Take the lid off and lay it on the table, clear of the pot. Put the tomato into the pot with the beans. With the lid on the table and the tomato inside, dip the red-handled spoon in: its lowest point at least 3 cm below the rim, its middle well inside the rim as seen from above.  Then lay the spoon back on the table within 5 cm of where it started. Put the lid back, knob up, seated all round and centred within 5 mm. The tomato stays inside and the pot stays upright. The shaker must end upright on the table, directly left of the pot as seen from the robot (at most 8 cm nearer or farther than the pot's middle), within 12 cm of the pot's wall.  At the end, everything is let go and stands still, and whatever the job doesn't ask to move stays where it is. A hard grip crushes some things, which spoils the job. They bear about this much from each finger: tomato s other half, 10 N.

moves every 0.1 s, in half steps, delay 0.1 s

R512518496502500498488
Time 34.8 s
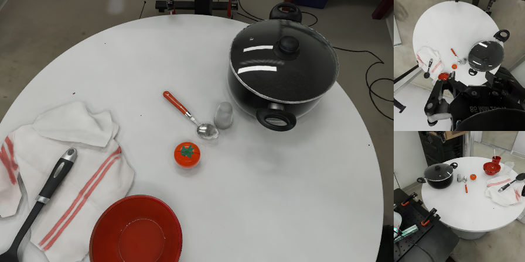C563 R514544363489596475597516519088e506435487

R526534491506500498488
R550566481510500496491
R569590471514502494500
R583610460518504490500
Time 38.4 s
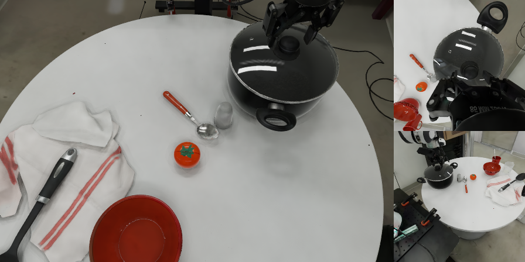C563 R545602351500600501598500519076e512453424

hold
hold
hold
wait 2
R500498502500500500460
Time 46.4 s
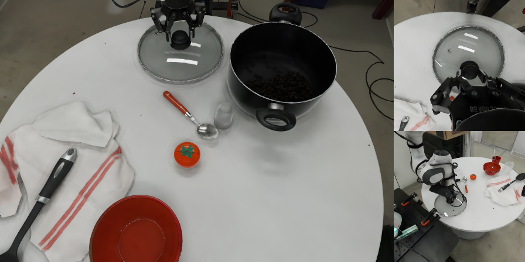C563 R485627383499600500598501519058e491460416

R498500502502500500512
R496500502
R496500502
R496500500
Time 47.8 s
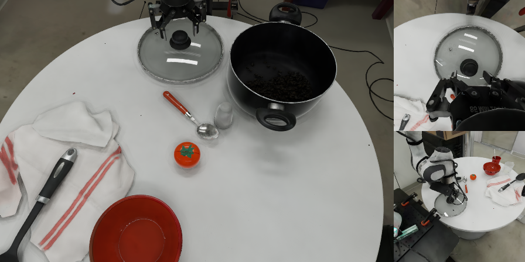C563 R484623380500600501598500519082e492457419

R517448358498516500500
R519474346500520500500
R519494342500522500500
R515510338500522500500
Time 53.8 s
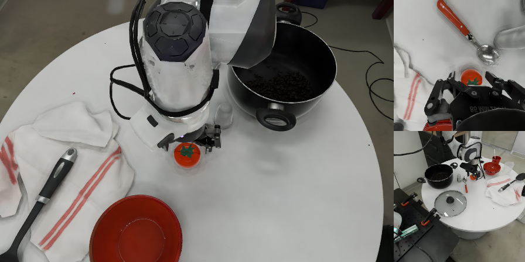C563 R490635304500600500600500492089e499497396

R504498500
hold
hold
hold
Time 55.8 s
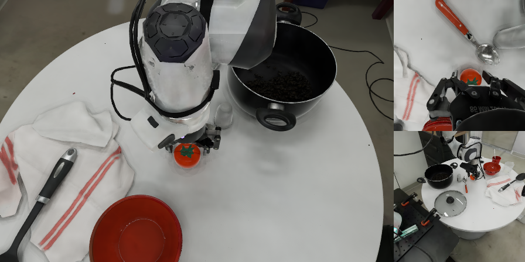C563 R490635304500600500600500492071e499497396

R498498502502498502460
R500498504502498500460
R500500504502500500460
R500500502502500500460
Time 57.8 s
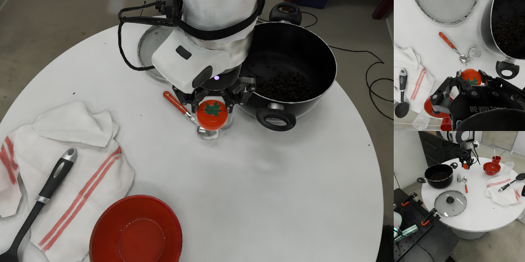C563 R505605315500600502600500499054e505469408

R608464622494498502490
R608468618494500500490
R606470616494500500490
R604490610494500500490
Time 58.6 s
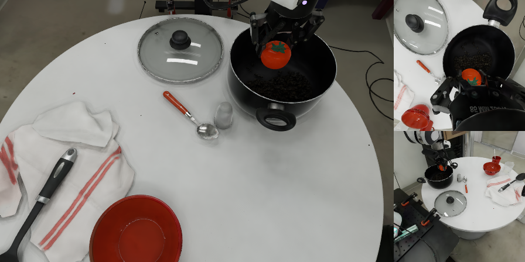C563 R538605350499600503600501507054e517455423

R530620517494502498490
R514614496494504500490
R510604482494506500490
R509582472494506498490
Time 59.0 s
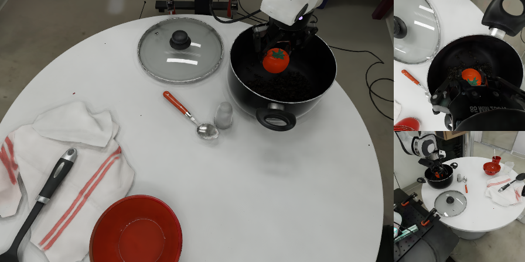C563 R542621358499600503600501509054e522462417

R509562466492506498490
R509544466492506498490
R507532468494506498490
R507520470494506500490
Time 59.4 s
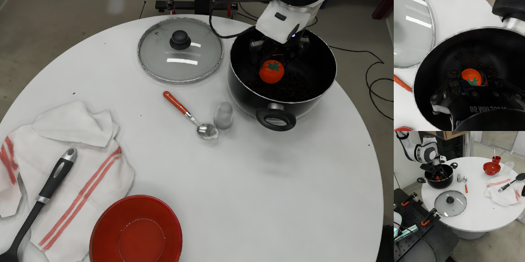C563 R543630358499600503600500509054e523469412

R507514472494506500490
R505508472494506500490
R505508474494506500490
R506506476494506500490
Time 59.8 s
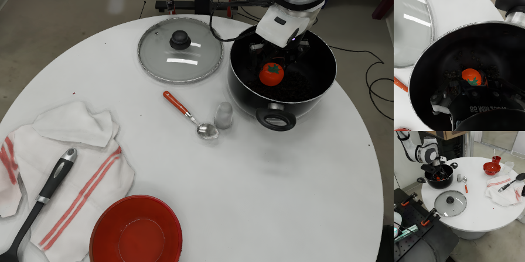C563 R543631357499600503600500509054e524470411

R506508476494506500490
R504508480494506500490
R502506486
R502504494
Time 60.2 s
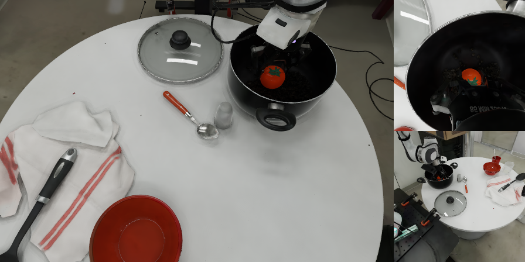C563 R543631355499600501600501507054e524471410

R500502498
hold
hold
hold
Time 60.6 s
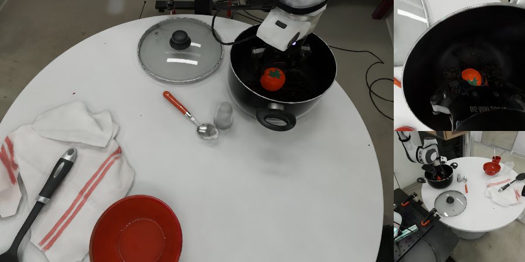C563 R544632354499600500600501506054e525472410

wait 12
R500498502500498500523
R500498502500498500523
R500498502500500500523
R500498502500500500515
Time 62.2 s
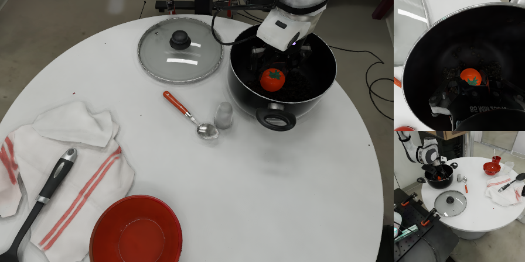C563 R544632354499600500600501506065e525472410

R500498502500500500507
hold
hold
hold
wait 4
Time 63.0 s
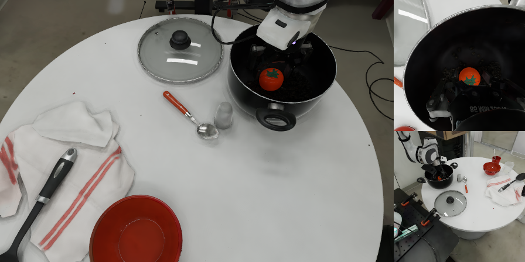C563 R543632354499600500600501506076e525471410

R500476500
R500452500
R496410498500496500500
R492376502502490500500
R468356501504480500466
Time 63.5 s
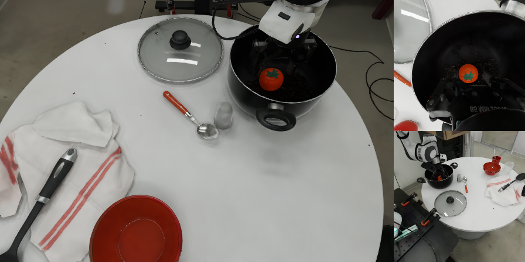C563 R544625353500600498600500507076e523467413

R444346497504470500466
R404370490504462500470
R374400482504460500479
R354446477506456502489
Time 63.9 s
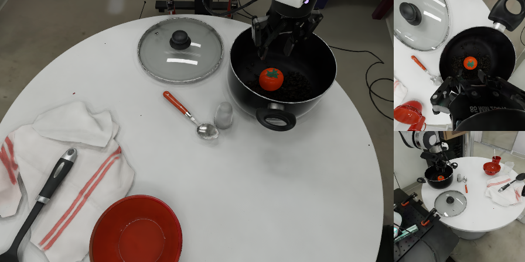C563 R536605350500600498598501520049e515454423

R347480471506454502500
R351508467506454500500
R357522461504454500500
R363538453504454498500
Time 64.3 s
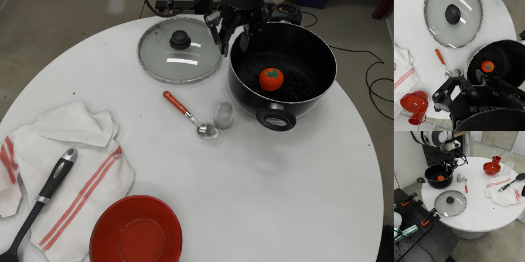C563 R512600346499600498592502540042e504451426

R367556447504454498500
R383582446504456498500
R397604446504460498500
R431616453504468498500
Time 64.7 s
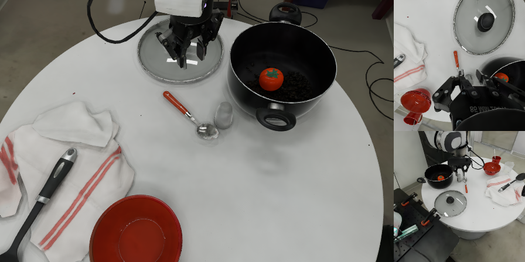C563 R491605342498600499581502558042e495456421

R459620457502474496500
R483604462500482496500
R495588466498488496500
R499558470498492496500
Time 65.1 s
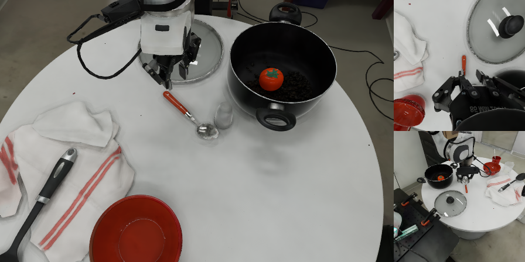C563 R484619340498600501574501567042e490465413

R499536472498496498500
R498520476
R498514478
R498514480
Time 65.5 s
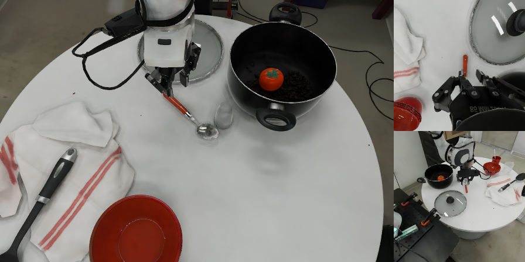C563 R484623339499600501573500568042e489469410

R498514482
R498514486
R498514490
R498510496
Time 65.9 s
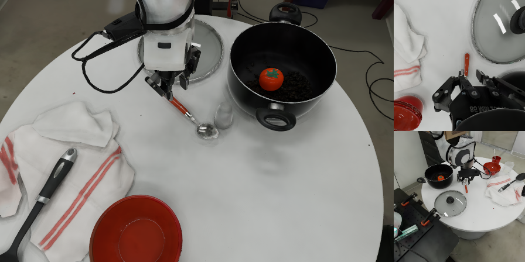C563 R484624337499600500573501568042e489470409

R498504498
hold
R502496500
R502496502
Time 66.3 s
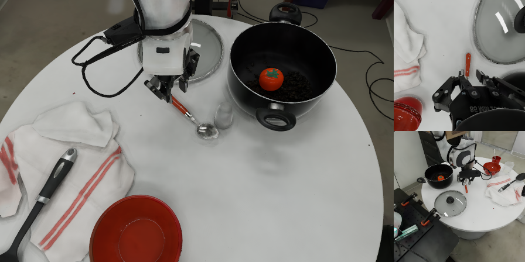C563 R483625336499600500573500569042e488472408

R502496502
R500496502
R500496504
R500496504
R500496504
R500496504
R500496504
R500496504
R500496504
R500496504
R500496504
R500496504
hold
R498514502
R496530500
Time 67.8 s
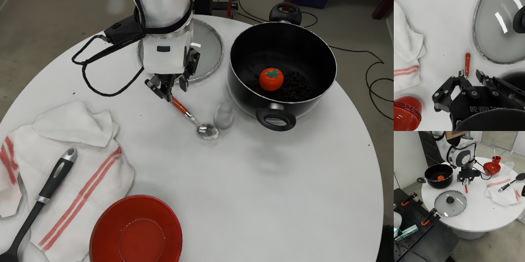C563 R484625336500600500573500569042e488471408

R496530500
R496540496
R496546494
R496548492
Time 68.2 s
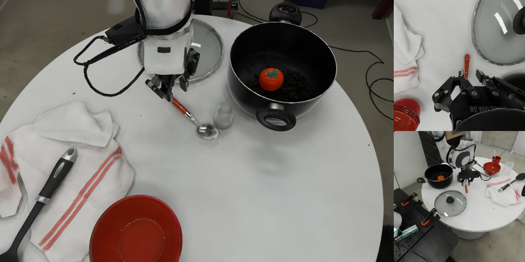C563 R484627338500600500573500569042e488472408

R494546488
R494542486
R494540482
R494540482
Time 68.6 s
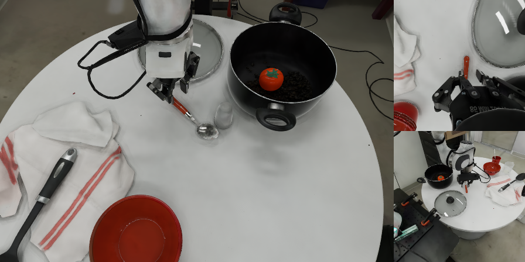C563 R484630339500600501573500569042e487474407

R496540482
R496536482
R496532482
R496526482
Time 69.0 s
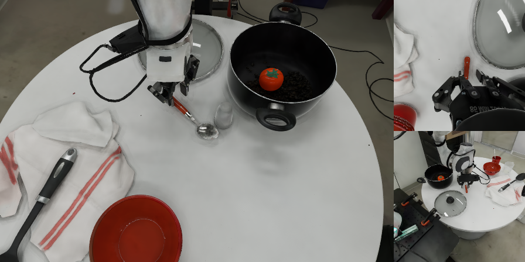C563 R483633339500600501573500569042e487476406

R496522482
R496522484
R496522484
R496520486
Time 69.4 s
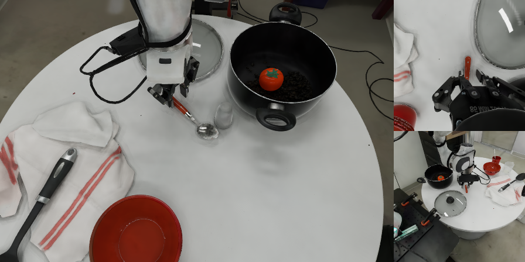C563 R483634338500600500572500569042e487477405

R498516490
R500508494
hold
hold
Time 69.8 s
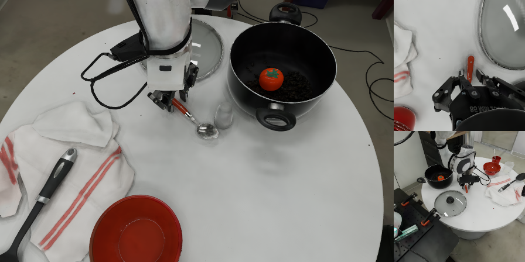C563 R483636336499600500572500569042e487480404

R500496502
R500496504
R500496504
R500496504
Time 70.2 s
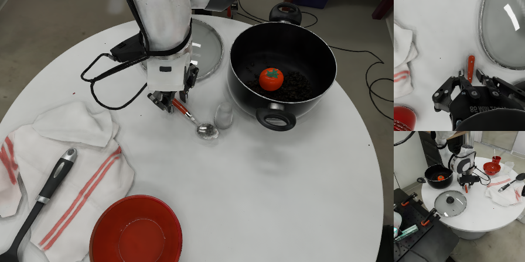C563 R483636336499600500572501569042e487480403

R500496504
R500496504
R500496504
R500496504
R500496504
R500496504
R500496504
R500496504
R500496504
R500496502
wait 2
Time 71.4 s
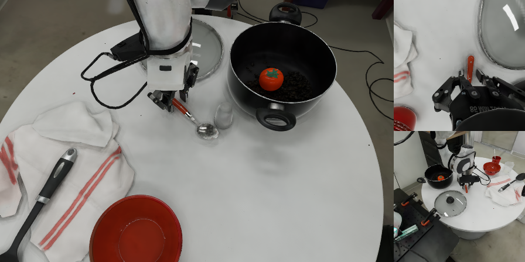C563 R483636336499600500573501569042e487480404

hold
hold
hold
R500502500500500500460
R500502500500500500460
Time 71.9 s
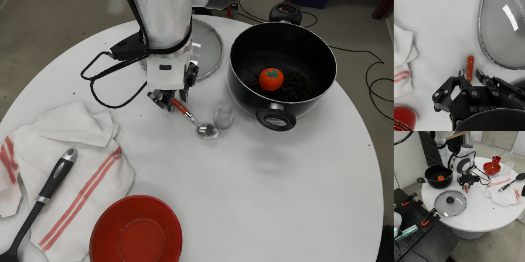C563 R483636336499600500573501569041e487479404

R500502500500500500462
R500500500500500500471
R500500500500500500481
R500500500500500500486
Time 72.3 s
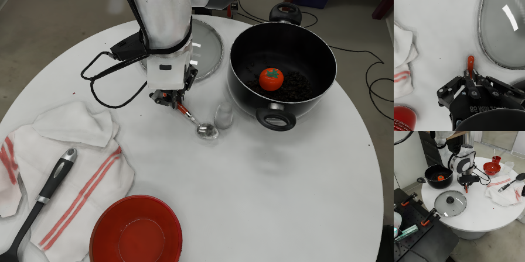C563 R483636336499600500573501569015e487479404

R500500500500500500486
R500500500500500500486
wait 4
R500480500
R500460500
R502416502504500504490
R504380506510500508490
R516348514516500512490
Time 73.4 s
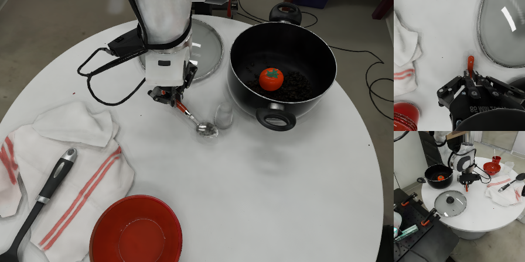C563 R482631336498600500573501569015e488476406

R526330519520500516490
R545328533522500520490
R559334543522500522490
R585364556522500522490
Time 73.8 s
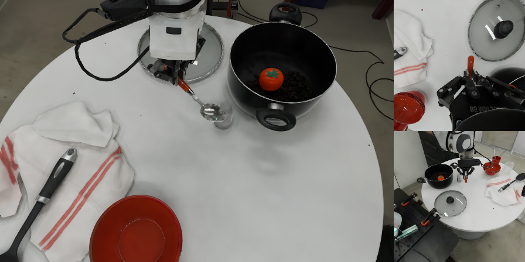C563 R486607337491599510573500569015e495462415

R603390568522500522490
R622436576522500522490
R634470579522500522490
R640502579522500520490
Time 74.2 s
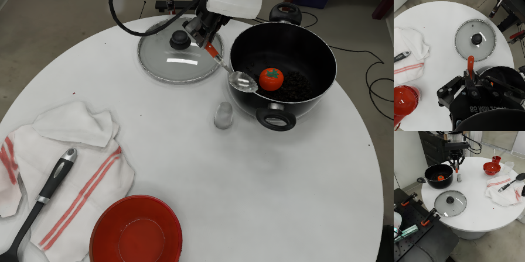C563 R502591346479596521573500569015e505453424

R642520577522500520490
R629536567520500518490
R619552556518500516490
R591566534514500512490
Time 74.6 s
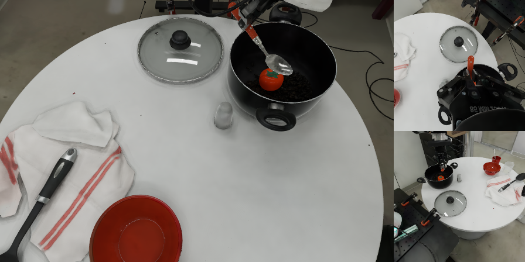C563 R523593360470590531573501569015e513453424

R568576517512500508490
R540572499510500504490
R522564490506500502490
R516550484
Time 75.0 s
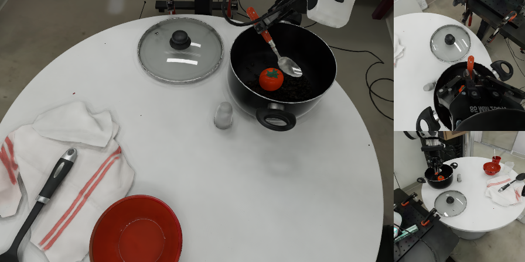C563 R531602365465587535572501569015e519458420

R516538482
R516526482
R516518482
R516514482
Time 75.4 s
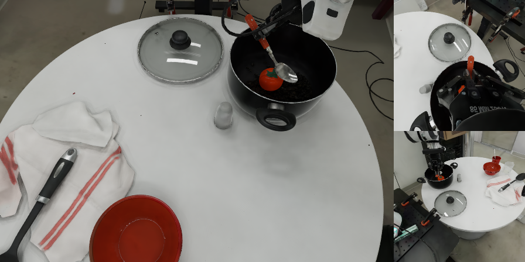C563 R531606365464586537573501569015e520462417

R516514484
R516514484
R514514488
R512512492
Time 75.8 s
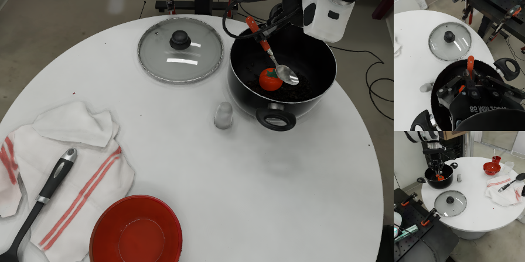C563 R532606364465586536573501569015e520462416

R510508496
R506502500
R504498502
R502496502
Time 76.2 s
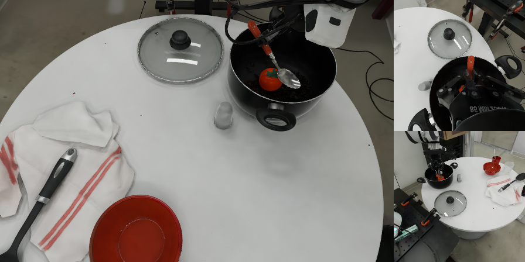C563 R533608363465587536572501569015e520464415

R500496502
R500496502
R500496504
R500496504
R500496504
R500496504
R500496504
R500496504
R500496504
R500496504
R498496504
R498496502
R498496504
R498498504
R498498504
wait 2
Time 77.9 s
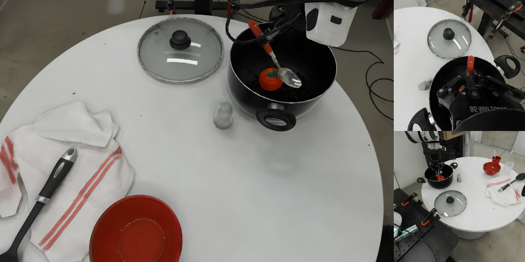C563 R533607363466587536572500569015e520463415

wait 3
R498482498
R496464498
R474438487498502498490
R452420475494502494490
R417414460490502490490
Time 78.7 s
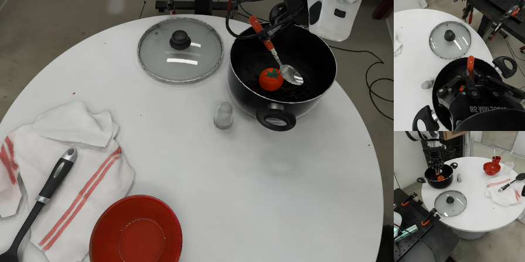C563 R533603362466587535572500569015e519461417

R391416450488500486490
R375426446486500484490
R375436442484500482490
R377448438480500482490
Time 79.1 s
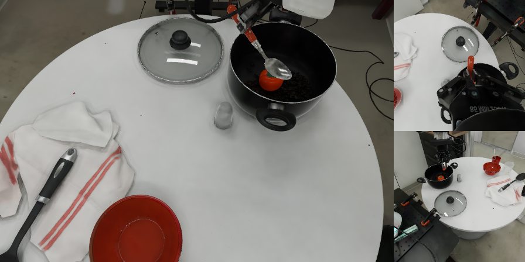C563 R517590354471591531573500569015e512454423

R381454436480500482490
R383482434480500482490
R383506432480500482490
R397556438480498482490
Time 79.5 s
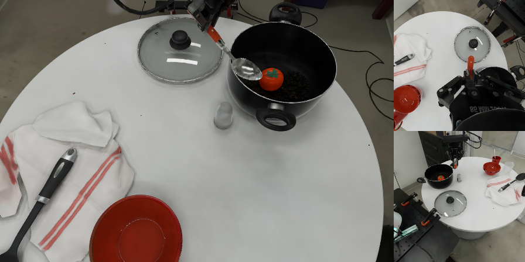C563 R498583345480595522573500568015e503450427

R413598444480498482490
R439638453480498482490
R457662461482500482490
R473672469482500482490
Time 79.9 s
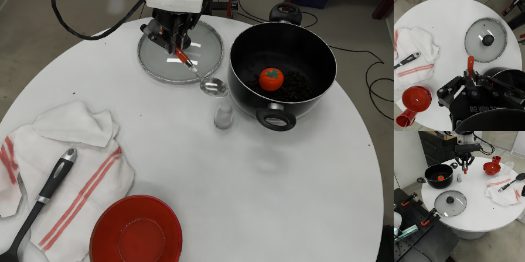C563 R484593339488599512573501568015e497454423

R483672470484500482490
R491660474484498484490
R497646474486498486490
R501622472488500488490
